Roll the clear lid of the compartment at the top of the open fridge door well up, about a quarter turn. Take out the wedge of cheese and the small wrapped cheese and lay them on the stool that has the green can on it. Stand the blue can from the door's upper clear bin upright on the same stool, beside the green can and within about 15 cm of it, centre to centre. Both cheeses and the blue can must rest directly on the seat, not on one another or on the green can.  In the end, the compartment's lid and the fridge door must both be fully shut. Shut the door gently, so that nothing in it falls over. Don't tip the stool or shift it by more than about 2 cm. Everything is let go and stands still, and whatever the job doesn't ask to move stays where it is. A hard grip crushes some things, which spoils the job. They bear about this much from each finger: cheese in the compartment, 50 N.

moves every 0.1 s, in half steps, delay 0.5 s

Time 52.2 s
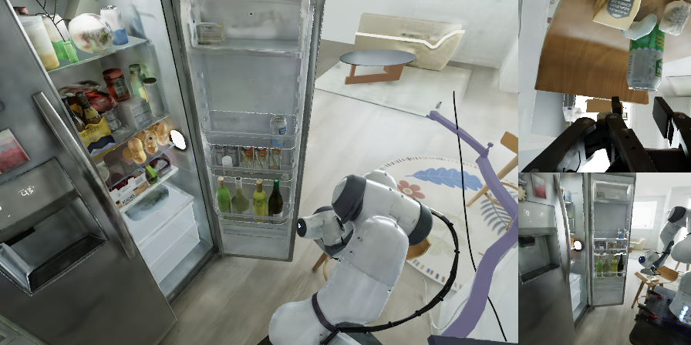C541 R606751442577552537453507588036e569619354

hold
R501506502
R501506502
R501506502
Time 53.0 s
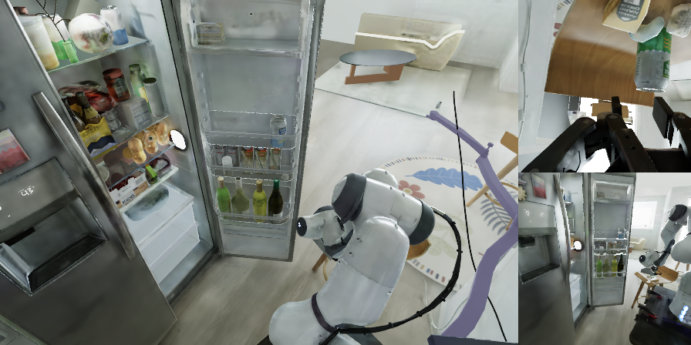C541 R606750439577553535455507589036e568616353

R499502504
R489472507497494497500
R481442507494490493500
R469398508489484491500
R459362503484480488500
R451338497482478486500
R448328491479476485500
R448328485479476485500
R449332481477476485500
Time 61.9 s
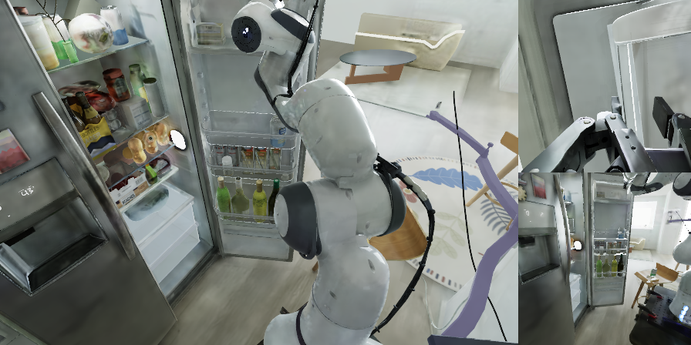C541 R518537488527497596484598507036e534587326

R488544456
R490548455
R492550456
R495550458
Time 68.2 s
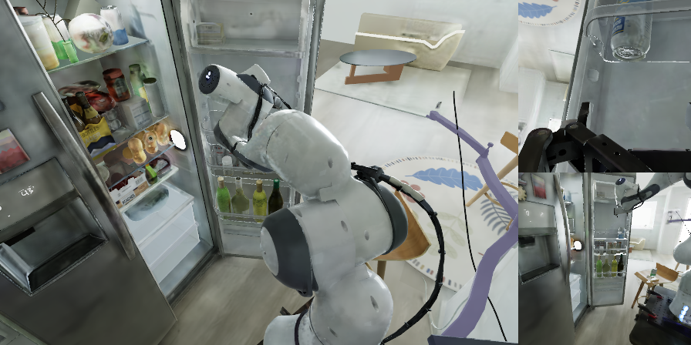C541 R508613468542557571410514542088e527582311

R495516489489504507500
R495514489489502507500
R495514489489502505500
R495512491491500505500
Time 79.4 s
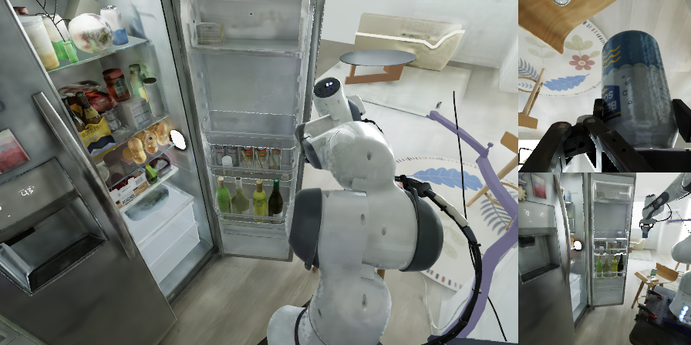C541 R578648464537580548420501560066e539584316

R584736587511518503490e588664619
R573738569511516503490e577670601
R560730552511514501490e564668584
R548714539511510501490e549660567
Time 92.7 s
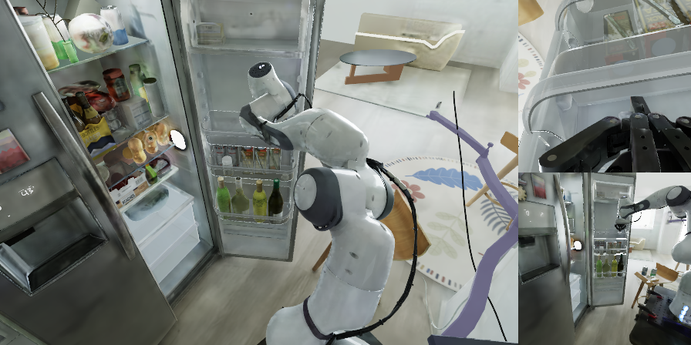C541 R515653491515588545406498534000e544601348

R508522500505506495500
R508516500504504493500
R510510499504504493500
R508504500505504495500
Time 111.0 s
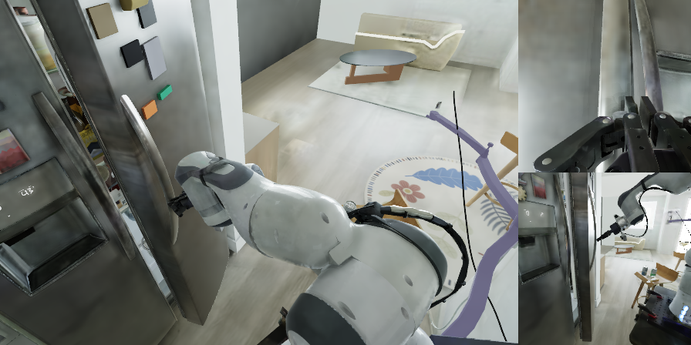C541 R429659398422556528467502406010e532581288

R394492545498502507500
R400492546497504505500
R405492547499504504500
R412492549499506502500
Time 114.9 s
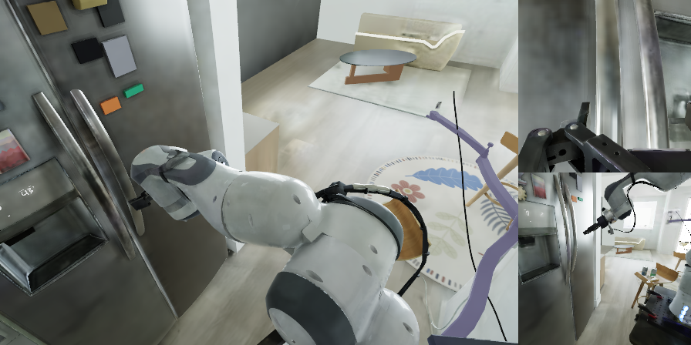C541 R408649399421555527467500406088e526581296

done
